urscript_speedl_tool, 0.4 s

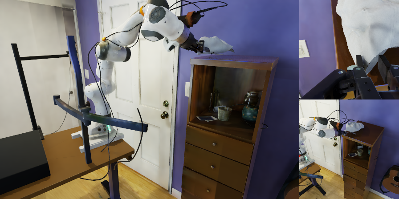R 254 38 927, 67 40 62, 69 -4 -72, 26. Camera 77, 0 31 95, 100 0 0

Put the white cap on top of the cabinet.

speedl(in_tool([-0.005, -0.001, 0.001, 0.00, 0.00, -0.01]), a=5)
rq_move(127)
